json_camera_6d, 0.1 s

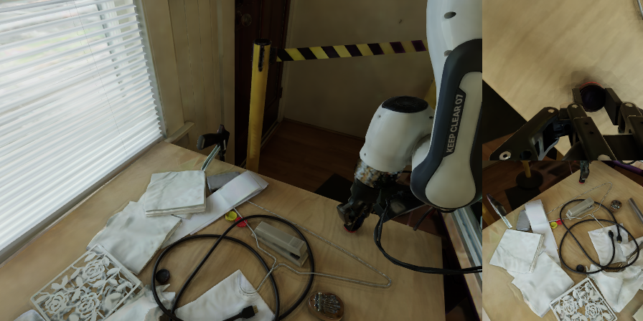R 289 161 714, -1 76 65, -92 25 -31, 30. Camera 600, 1 -77 -64
{"arm": {"position": [0.289, 0.161, 0.714], "rotation": [0.400, 0.593, -0.698, -0.917, 0.254, -0.309], "gripper": 0.030}}

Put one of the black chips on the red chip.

{"arm": {"position": [0.288, 0.161, 0.715], "rotation": [0.394, 0.594, -0.701, -0.919, 0.245, -0.309], "gripper": 0.000}}
